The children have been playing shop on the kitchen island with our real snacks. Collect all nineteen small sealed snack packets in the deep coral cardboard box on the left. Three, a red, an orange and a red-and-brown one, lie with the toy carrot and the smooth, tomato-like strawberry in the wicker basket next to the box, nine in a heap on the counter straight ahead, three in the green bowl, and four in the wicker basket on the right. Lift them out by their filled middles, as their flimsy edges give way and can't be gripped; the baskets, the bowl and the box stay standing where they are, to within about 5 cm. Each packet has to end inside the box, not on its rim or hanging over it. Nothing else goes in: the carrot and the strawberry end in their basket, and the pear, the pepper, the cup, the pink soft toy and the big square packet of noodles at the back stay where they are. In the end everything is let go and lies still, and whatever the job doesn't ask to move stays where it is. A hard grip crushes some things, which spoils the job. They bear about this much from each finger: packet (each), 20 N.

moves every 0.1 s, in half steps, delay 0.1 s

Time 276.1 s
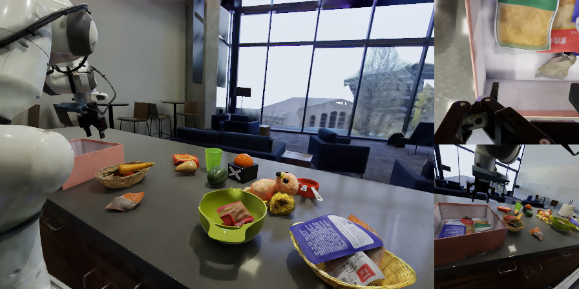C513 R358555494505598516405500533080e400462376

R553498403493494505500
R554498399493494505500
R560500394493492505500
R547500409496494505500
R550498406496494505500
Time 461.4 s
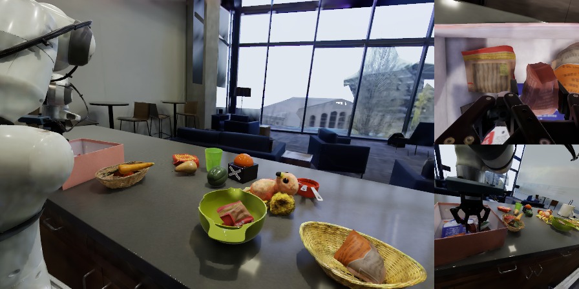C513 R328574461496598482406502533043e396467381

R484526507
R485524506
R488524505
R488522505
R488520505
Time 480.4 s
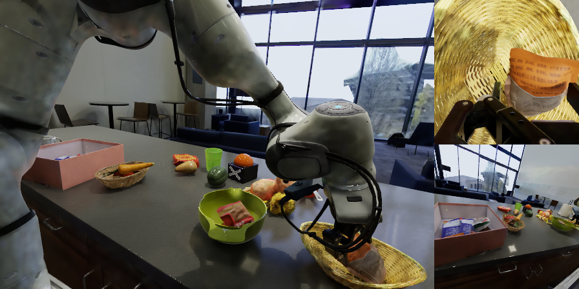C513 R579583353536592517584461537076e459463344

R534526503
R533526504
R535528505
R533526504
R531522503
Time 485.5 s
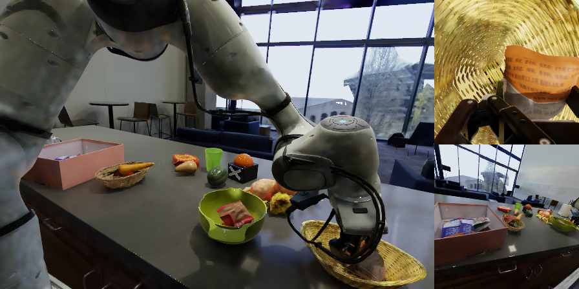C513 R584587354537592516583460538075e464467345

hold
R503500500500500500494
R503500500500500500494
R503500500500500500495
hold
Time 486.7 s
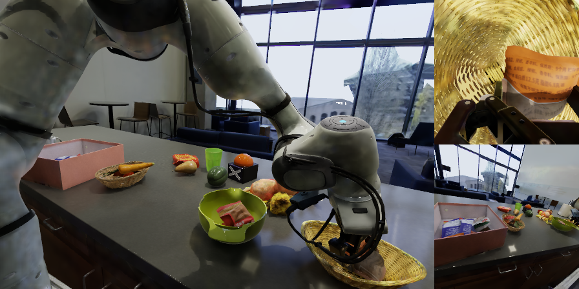C513 R584588354537592516583460538074e464467345

R503500500500500500494
R503500500500500500495
hold
hold
hold
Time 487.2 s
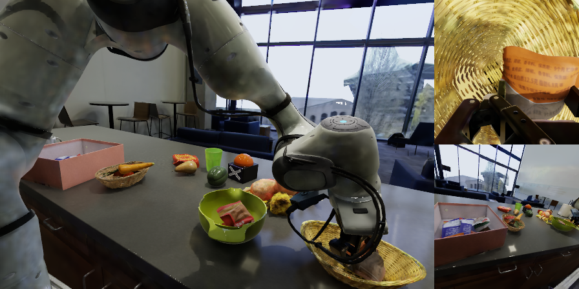C513 R584588354537592516584460537067e464467345

R502500501500500500505
R502500501500500500505
R500500500500500500505
hold
R500500500500500500494
R500500500500500500494
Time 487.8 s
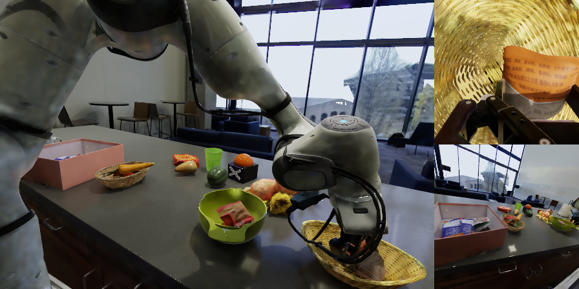C513 R584587354537591517583460537071e464467345

R500500500500500500495
hold
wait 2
R500502500500500500505
R500502500500500500505
R500502500500500500505
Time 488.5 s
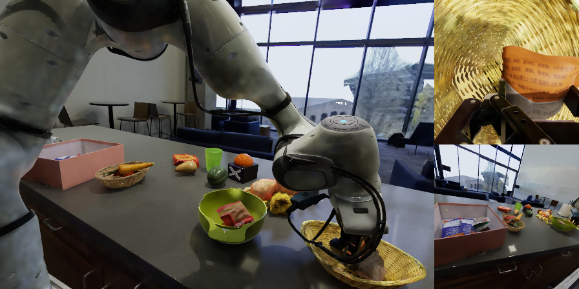C513 R584587354537591517583460537070e464467345

hold
R500502500500500500494
R500502500500500500494
R500502500500500500495
hold
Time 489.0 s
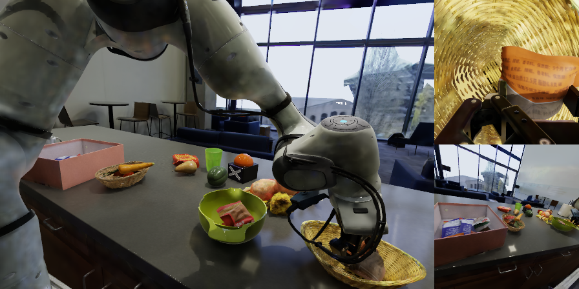C513 R584587354537591517584459537065e464467345

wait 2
R500500500500498500505
R500500500500498500505
R500500500500500500505
hold
R501500498500500500494
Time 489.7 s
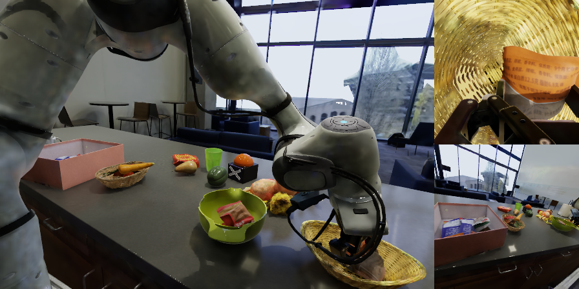C513 R584588354537591517583460538070e464467345

R501498498500500500494
R501498498500500500495
hold
hold
hold
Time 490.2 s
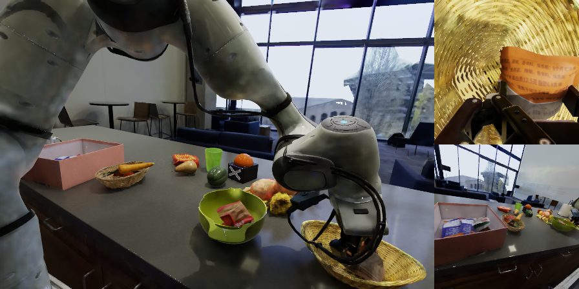C513 R584588354537591517583460537064e464467345

R500500500500500500505
R500500500500500500505
R500500500500500500505
hold
R500500500500500500494
R500500500500500500494
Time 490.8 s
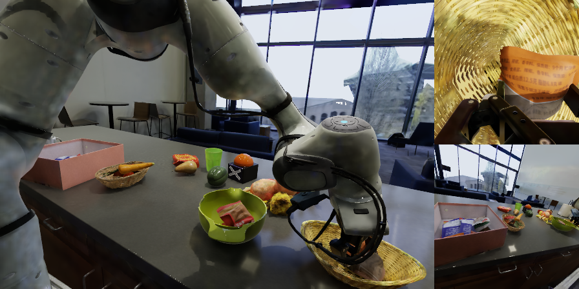C513 R584588354537591517583460537068e464467345

R500500500500500500495
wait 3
R500476500
R500450500
R499410502
R495376503
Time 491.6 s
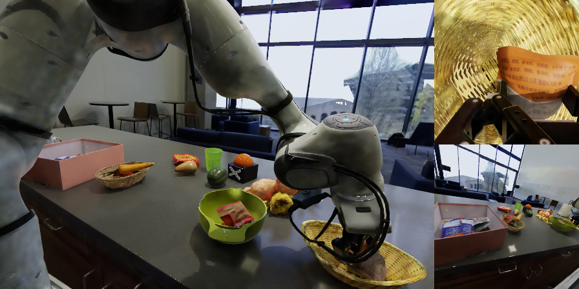C513 R585584354537591517583459538063e462466344

R489352504
R485342503
R482386500
R480434499
R483476499
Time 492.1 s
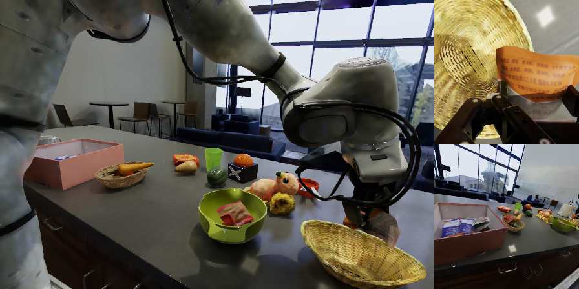C513 R586560354538591519582458538063e454459343

R484502497
R486506498
R486506498
R488504498
R491500498
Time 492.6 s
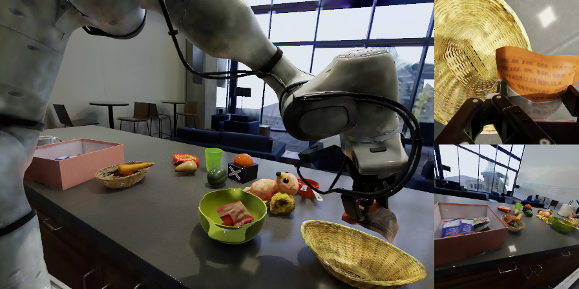C513 R585561354536592517583460538063e453458342

R494496498
R497494497
R498492499
R498492499
R500496500
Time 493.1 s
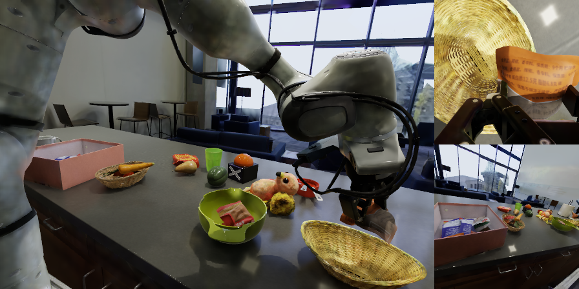C513 R584560354536592517584460537063e452458342

hold
hold
hold
hold
hold
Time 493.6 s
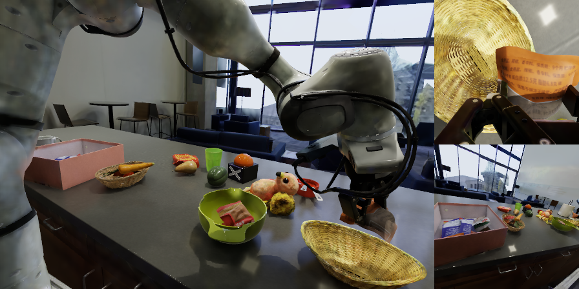C513 R584560354537591517584460537063e451457342

hold
R485480511497494497500
R468460523494486498500
R445452537491480498500
R425450546491478498500
R412456549493478499500
R429470532496486499500
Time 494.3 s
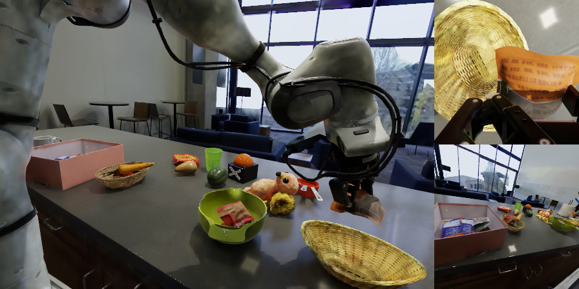C513 R577553361537592515578461549063e445453340

R427482531496486499500
R425490531494484498500
R418494538493482499500
R429494535496486499500
R428492536496484499500
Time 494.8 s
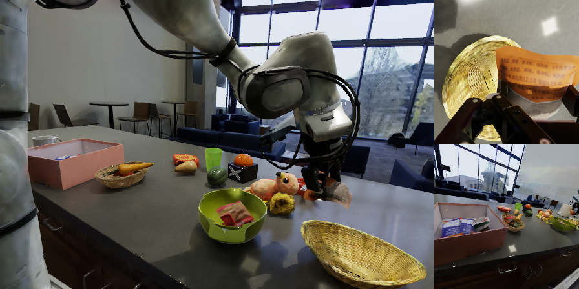C513 R564552369536592515571463559063e435448336

R425492536494484498500
R418494541493480496500
R431494536495484496500
R428492539497484497500
R427492540494484498500
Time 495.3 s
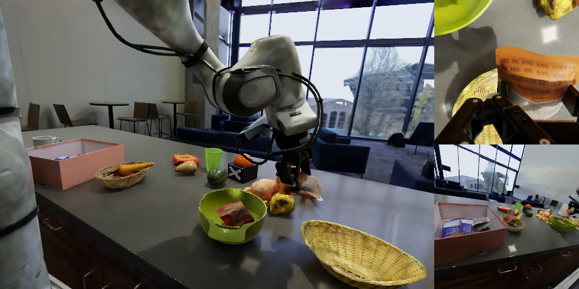C513 R551552377535592515563465569063e427446331

R420492545494482498500
R435490537495484496500
R434490538495484496500
R432492537494484498500
R424492544494482498500
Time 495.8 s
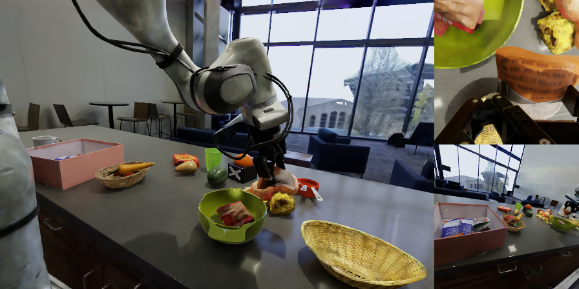C513 R538552385535593515553467578063e421444327

R436492535496486499500
R434492536494484498500
R434492536494484498500
R424492541491482498500
R438492534493486499500
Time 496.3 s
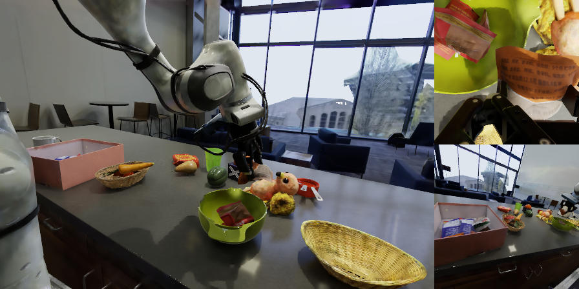C513 R525552394535592516542470585063e415444324

R435492534493486499500
R433492533492484501500
R425492536490482499500
R439492530492486501500
R436490530490486499500
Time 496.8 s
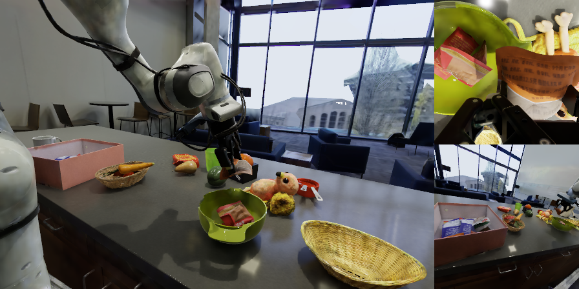C513 R511552403534592517530472591063e411444322

R435492531490484499500
R427492538488482498500
R440492531490486499500
R437492531490486499500
R436492533490486499500
